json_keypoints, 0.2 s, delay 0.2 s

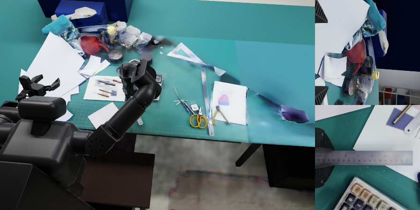R 437 -258 39, 3 2 -100, 48 -88 0, 27. L 481 223 200, 95 -17 -28, -16 -99 3, 108. Camera -351 -492 1257, 54 5 -84, 9 -100 0
{"right": {"points": [433.2, -259.8, 159.0, 425.8, -237.1, 39.1, 448.3, -278.6, 39.1]}, "left": {"points": [367.7, 243.1, 232.7, 470.8, 160.2, 201.2, 491.9, 286.2, 197.9]}}

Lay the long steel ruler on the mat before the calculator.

{"right": {"points": [412.9, -315.0, 158.4, 410.5, -303.8, 38.6, 423.1, -319.4, 38.5]}}
